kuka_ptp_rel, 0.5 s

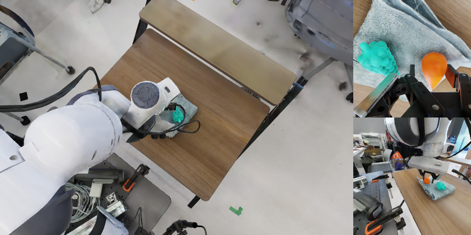R joints -24 34 18 -129 -10 172 -33, 577 -11 34, 20 13 -97, -54 84 0, 54. Camera 381 -259 948, 22 18 -96, 64 -77 0

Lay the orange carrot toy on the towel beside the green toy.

PTP_REL {A1 -11.61, A2 -12.36, A3 10.65, A4 -7.04, A5 5.60, A6 -5.97, A7 -5.25}
GRIP(89.8)
